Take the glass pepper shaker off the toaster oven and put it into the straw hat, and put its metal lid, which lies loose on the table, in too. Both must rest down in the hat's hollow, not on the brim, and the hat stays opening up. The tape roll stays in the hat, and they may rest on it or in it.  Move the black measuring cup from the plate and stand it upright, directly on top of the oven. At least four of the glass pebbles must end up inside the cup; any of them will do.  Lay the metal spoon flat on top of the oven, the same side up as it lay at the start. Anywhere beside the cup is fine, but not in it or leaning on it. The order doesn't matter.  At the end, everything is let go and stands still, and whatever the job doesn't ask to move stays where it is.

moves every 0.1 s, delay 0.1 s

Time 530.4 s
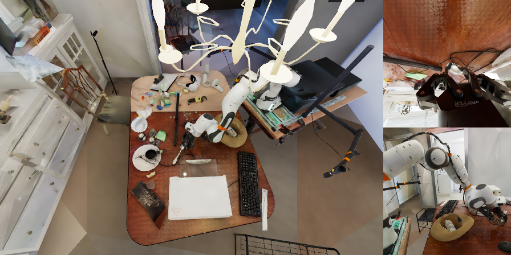C557 R485789389448583479539501408051e597671439

R494514495501514500490
R491516496500514500490
R489517496500513500490
R490513499500510501490
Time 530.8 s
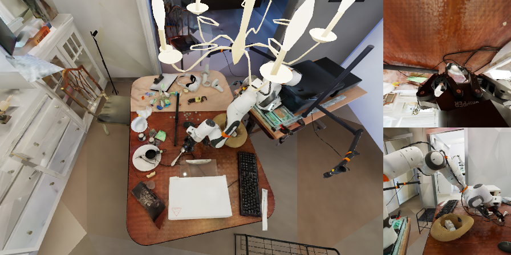C557 R485793385446583487525501403051e605677428

R491512500500508501490
R492512501500508500490
R492511503500508500490
R493511504500506500490
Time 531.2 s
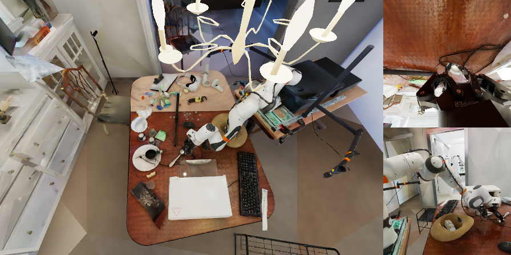C557 R484795383445583490519501402051e607683424

R494512505500504500490
R495513506
R495510508
R495507509
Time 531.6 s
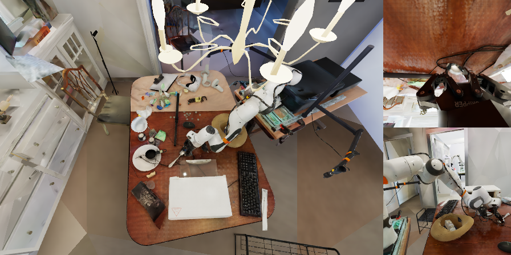C557 R484798381444582492517502401051e608688423

R496505509
R497505510
R497505510
R497505511
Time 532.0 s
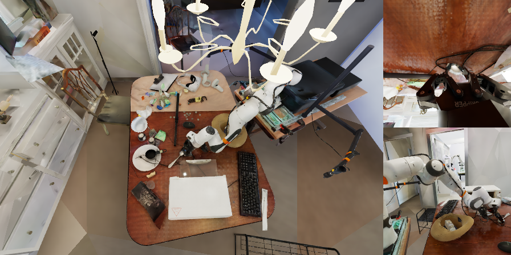C557 R483798381444582492517501401051e608689424

R497504510
R498503508
R499503506
R500503504
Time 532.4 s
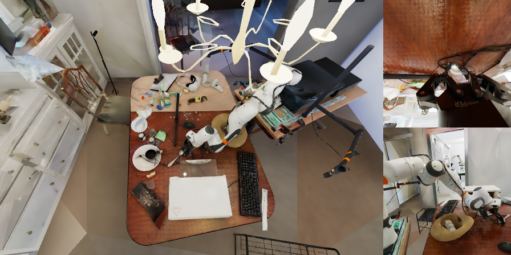C557 R482799382444582492515501401051e608689424

R500503503
R501502503
R501502503
R501502502
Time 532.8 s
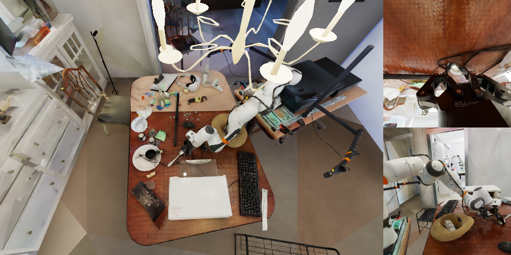C557 R482799383444583493515501401051e608689424

R501502502
R501502502
R501502502
R501502502
R501502502
R501502502
R501502501
R501502501
R501502501500500500517
R501502501500500500517
R501502501500500500517
R501500500500500500510
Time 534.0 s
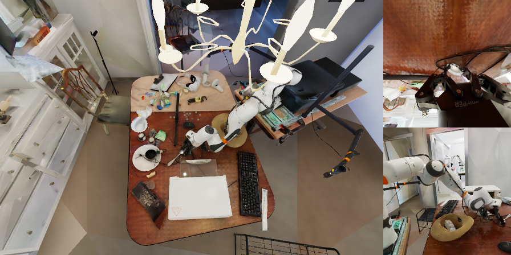C557 R482799384445583493514501401063e608689424

R502498496
R502498495
R502498495
R502498495
R502498495
R502498495
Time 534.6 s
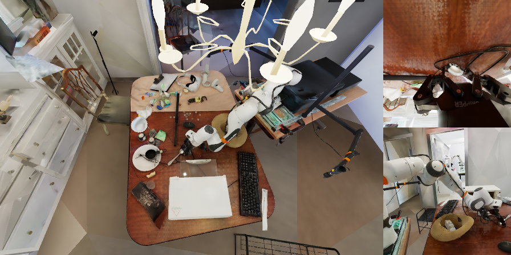C557 R482800385445583493514502401068e607690424

R502498496
R502491498
R503484500
R503479503499499501500
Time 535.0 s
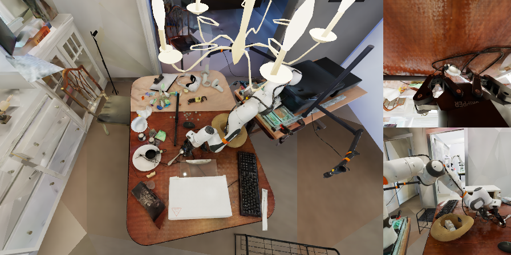C557 R483800383445583493515501401068e608689424

R503475504499497501500
R503477505499494502500
R503480505498491502500
R501484506498490502500
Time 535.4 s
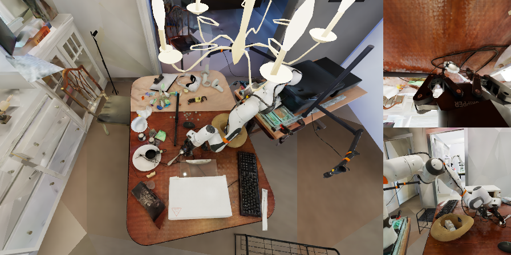C557 R484797382444582490519501402068e607686424

R500486507498489503500
R499486507499488503500
R499486506499487504500
R499485505499486504500
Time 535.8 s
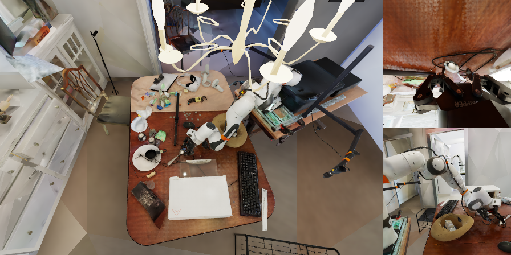C557 R484796382444581482529499404068e602682429

R499485505499486504500
R499485505499486504500
R499485506499486505500
R500486506499485505500
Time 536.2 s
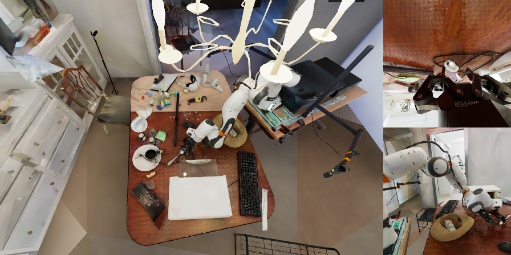C557 R484796382444579473542499409068e595680438

R500486506499485505500
R500487507499485505500
R500487507499485505500
R500488507499485506500
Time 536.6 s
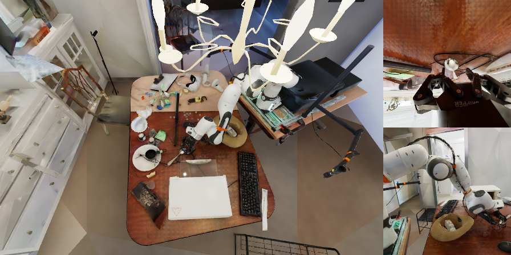C557 R484794382447576463555498416068e589679450

R500490506498485506500
R499493506498487506500
R499495507498488506500
R498496507499492505500
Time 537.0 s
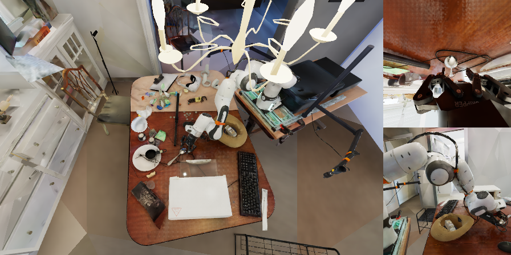C557 R485792382450574454567499425068e584679460

R498497505500495504500
R498497504500498503500
R499496502500498503500
R498496503
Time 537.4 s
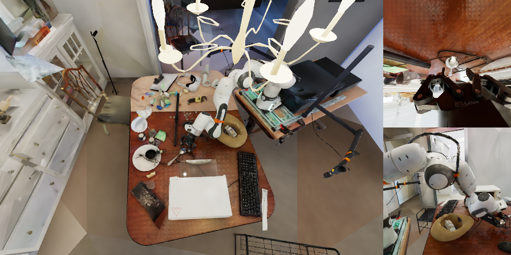C557 R485792383451573451570499429068e583681465

R498497505
R497498506
R498499506
R500499503
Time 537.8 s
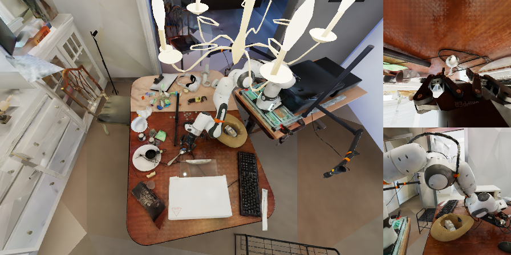C557 R484792383451572451571501430068e583681466

hold
hold
hold
hold
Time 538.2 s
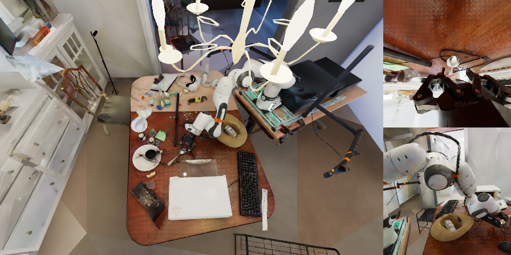C557 R485792384450571451571501430068e582681467

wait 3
R498506501502500498500
R496511501503500497500
R495515502504500495500
R494515501505500496500
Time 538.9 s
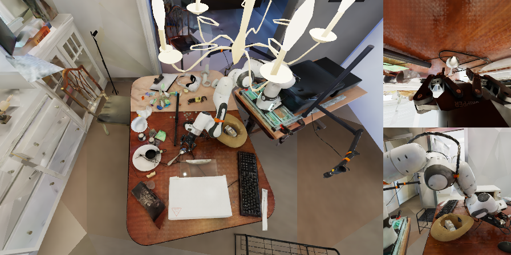C557 R485793384451572451572501430068e583681466

R492514499504501497500
R492513497502502497500
R492513496501502497500
R491514496501502497500
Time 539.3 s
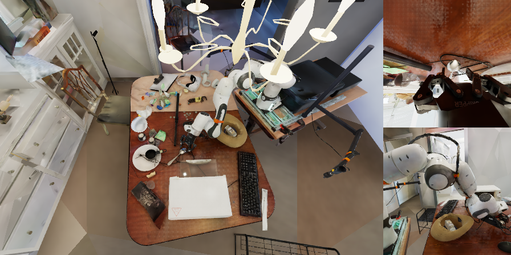C557 R485796384453575453573502431068e583682465

R491514497501502497500
R491511498501502498500
R492508497
R493506497
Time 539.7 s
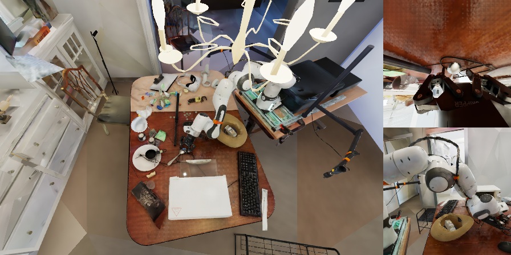C557 R484798384454576453573502431068e583685464

R494505497
R495505498
R495505498
R496504498
